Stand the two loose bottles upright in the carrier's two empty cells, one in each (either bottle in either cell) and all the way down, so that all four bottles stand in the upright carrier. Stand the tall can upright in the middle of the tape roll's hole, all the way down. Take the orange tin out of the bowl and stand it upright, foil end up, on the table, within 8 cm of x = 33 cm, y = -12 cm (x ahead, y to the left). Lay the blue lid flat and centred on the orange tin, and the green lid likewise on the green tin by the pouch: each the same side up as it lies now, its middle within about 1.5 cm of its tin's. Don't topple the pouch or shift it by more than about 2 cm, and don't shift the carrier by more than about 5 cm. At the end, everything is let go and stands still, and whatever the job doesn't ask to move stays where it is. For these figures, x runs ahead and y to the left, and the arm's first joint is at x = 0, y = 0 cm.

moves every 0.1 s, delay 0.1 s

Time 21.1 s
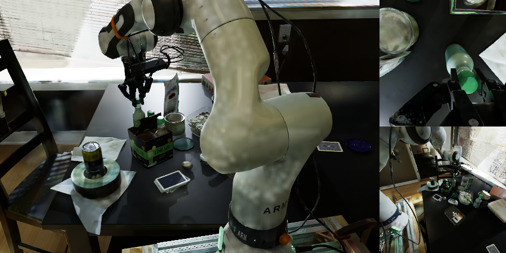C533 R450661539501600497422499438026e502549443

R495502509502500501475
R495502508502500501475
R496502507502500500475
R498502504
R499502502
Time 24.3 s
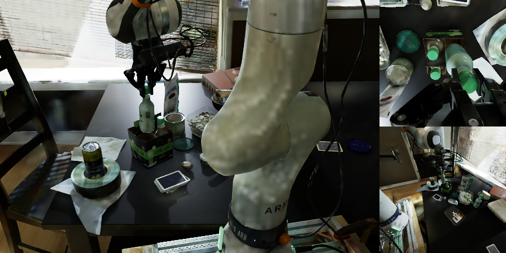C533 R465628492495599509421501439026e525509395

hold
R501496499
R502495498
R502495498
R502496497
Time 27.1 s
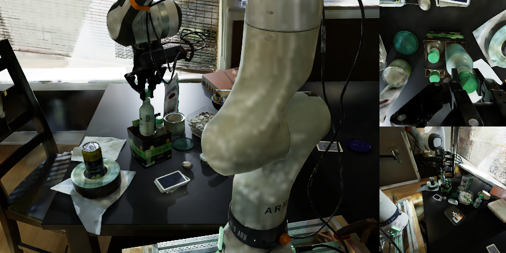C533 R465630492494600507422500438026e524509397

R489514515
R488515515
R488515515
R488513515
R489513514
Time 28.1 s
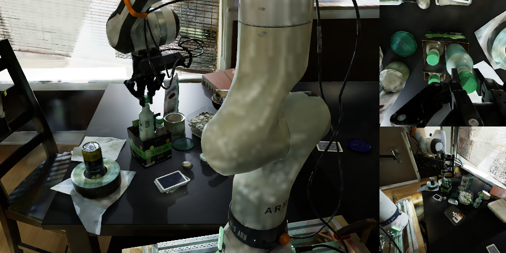C533 R464636494495600505422500438026e521511403

R489516509
R489516509
R489516508499500498490
R489516509
R489516509
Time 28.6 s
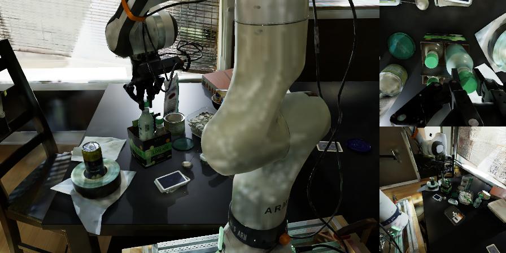C533 R463640494496600504422499438026e519512405

R490516508
R491517508
R491517508
R491517508
R491517508
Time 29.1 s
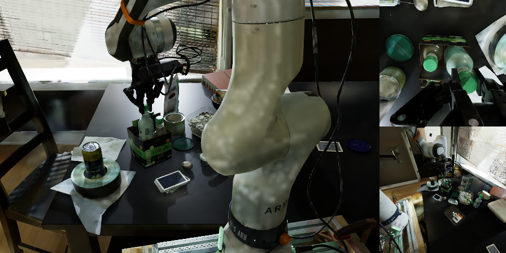C533 R463643494497600502422499438026e518513407

R491518508
R491518508
R491519507
R492520507
R492522507
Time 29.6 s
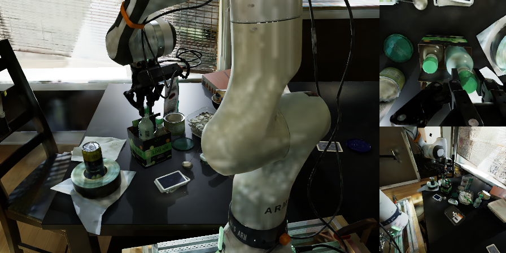C533 R463646495497600502422499438026e517514409

R492523506
R492525506
R493527506
R493527506
R494528505
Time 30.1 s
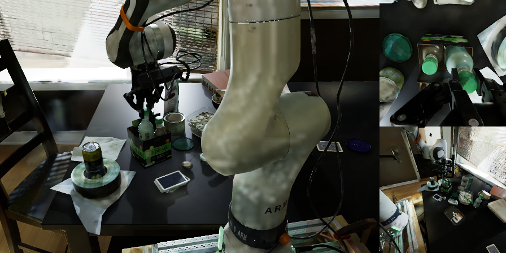C533 R462648495496600503422499438026e516515410

R494528504
R495528503
R495528502
R496527502
R496526502
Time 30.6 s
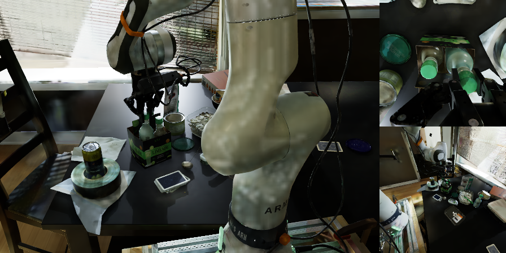C533 R462652495496600503422499438026e515516413

R496525501
R497524501
R497523501
R497519501
R497516501
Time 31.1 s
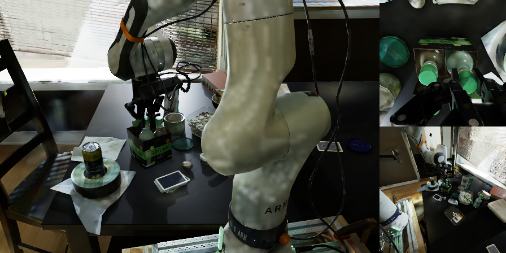C533 R462657495497600502422499438026e513518415

R496514501
R496513501
R496512501
R497511502
R497507502
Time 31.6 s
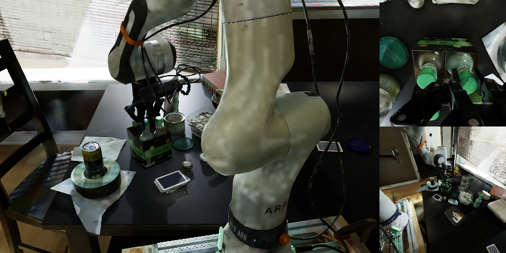C533 R462660495497600503422499437026e513519416

R498503502
R499499502
R499499502
R500499502
R500499502
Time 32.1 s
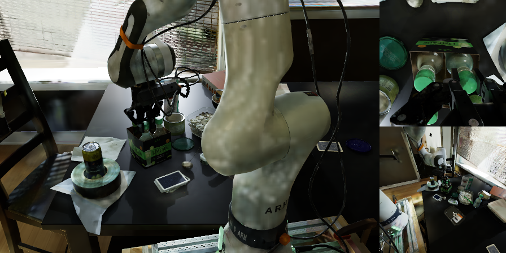C533 R462661495497600503422500438026e512519417

R500499502500500499517
R500499502500500499517
R500499502500500499517
R500499501500500500510
hold
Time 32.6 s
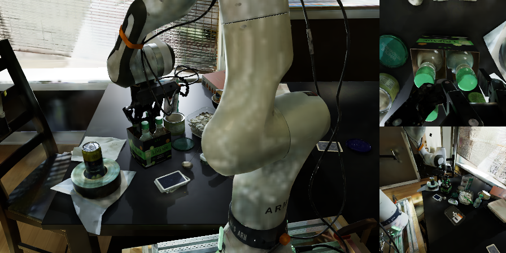C533 R461660495498600504422501438042e512519417

R502501499
R502502498
R501501498
R501501498
hold
hold
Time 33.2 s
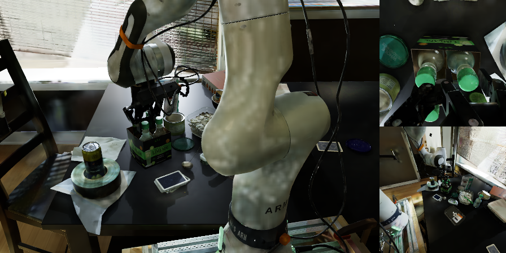C533 R461660496498600504422501438042e512519416

hold
R500493499
R500486499
R502469500
R504453500
R517440508499500500518
R530433515500500500518
R550440527499500500515
R565451535498501500506
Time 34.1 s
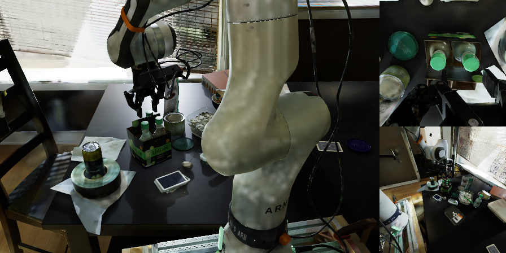C533 R467643501499600505421502438061e517515411

R575466542
R577479545497501501500
R575489547497501501500
R571495548497501502500
R569503552497500502500
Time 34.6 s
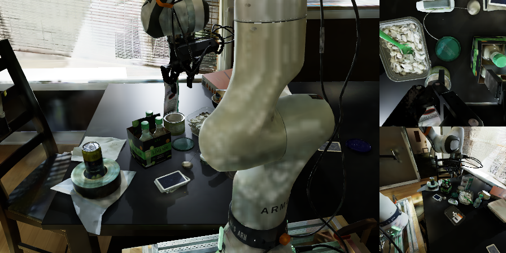C533 R498634517501600503419503441060e525514412

R568508555497500502500
R567514557497500501500
R567518559
R565522560
R564524560497500502500
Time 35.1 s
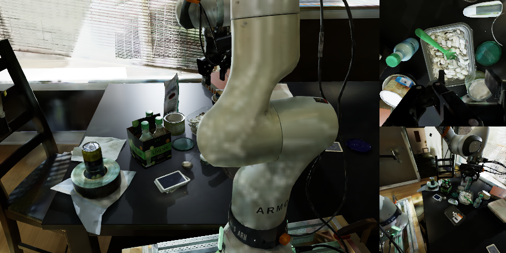C533 R526637535502600502419503442060e528521425

R558526556498500502500
R552528553
R537530542
R524531533499499503500
R510526522499499503500
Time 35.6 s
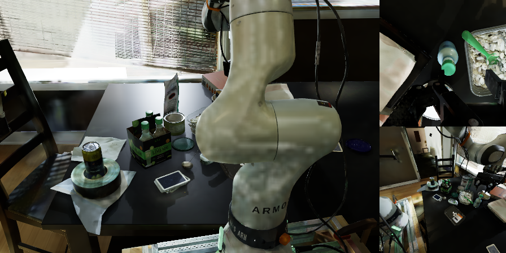C533 R546646549503600500418503443060e532532439

R502521515499499503500
R497511510500500503500
R497503508500500503500
R497499507501500504500
R497497506501500504500
